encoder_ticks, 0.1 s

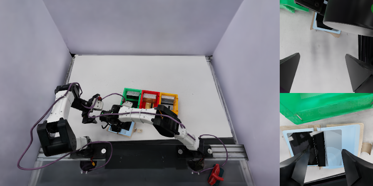R joints 73 134 110 -67 24 94, 160 117 32, 38 -13 -91, -34 -94 -1, 62. L joints 12 76 56 -82 42 109, 183 254 137, -3 -68 -74, -100 4 0, 90. Camera -169 17 957, 52 -1 -86, 0 -100 1
2884,3570,3297,1281,2320,3123,62,2179,2914,2681,1112,2522,3284,90

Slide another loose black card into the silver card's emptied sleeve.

2883,3559,3309,1250,2320,3123,62,2179,2914,2681,1112,2522,3284,89
